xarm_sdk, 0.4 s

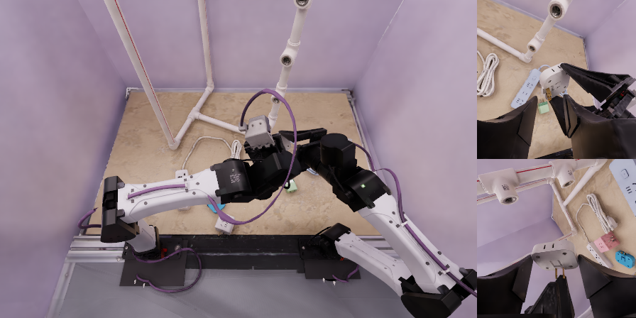R 259 -129 280, 81 35 -47, -48 -5 -88, 71. L 229 -96 299, 91 -23 -34, -5 -88 48, 42. Camera -108 10 855, 48 0 -88, 0 -100 0
right.set_servo_cartesian([259.1, -129.4, 280.0, -118.0, 7.2, -70.4])
right.set_gripper_position(683)
left.set_servo_cartesian([229.1, -96.3, 298.7, 125.0, -54.2, 46.1])
left.set_gripper_position(405)

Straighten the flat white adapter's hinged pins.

right.set_servo_cartesian([259.1, -129.4, 280.1, -118.0, 7.2, -70.4])
right.set_gripper_position(288)
left.set_servo_cartesian([231.2, -95.0, 284.9, 129.8, -54.9, 40.9])
